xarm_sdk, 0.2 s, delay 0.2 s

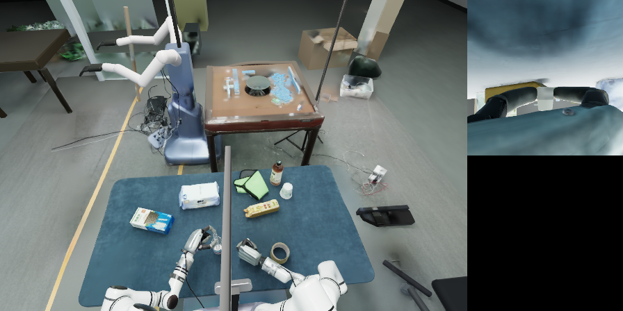R 365 -105 47, 81 -9 -58, 17 98 8, 18, tips -2 102 117, -12 123 141, -19 82 91, -37 86 78, -52 84 64. L 354 49 165, 10 -96 -26, 99 11 0, 19, tips -30 95 113, -26 113 152, -7 82 92, 3 93 75, 22 92 73. Camera -80 -18 1246, 66 -4 -75, -9 -100 -2
right.set_servo_cartesian([364.7, -104.5, 47.1, 172.5, 54.1, 164.2])
right.set_gripper_position(145)
right.move_thumb(-2.0, 102.2, 117.1)
right.move_index(-12.0, 123.0, 140.9)
right.move_middle(-18.8, 81.9, 90.7)
right.move_ring(-37.4, 85.9, 78.0)
right.move_little(-51.5, 83.6, 63.8)
left.set_servo_cartesian([354.2, 49.0, 164.7, -179.5, 75.2, 96.7])
left.set_gripper_position(170)
left.move_thumb(-29.6, 95.1, 113.2)
left.move_index(-25.9, 113.5, 151.9)
left.move_middle(-7.3, 82.4, 92.1)
left.move_ring(2.7, 92.9, 75.0)
left.move_little(21.6, 92.5, 72.7)

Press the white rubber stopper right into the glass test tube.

right.set_servo_cartesian([364.4, -88.3, 70.6, 160.8, 38.5, 156.0])
right.set_gripper_position(0)
right.move_thumb(-2.2, 101.9, 117.8)
right.move_index(-12.0, 123.4, 141.1)
left.set_servo_cartesian([354.3, 49.0, 164.7, -179.5, 75.1, 96.7])
left.set_gripper_position(0)
left.move_thumb(-29.7, 94.9, 113.6)
left.move_index(-25.7, 113.0, 151.7)
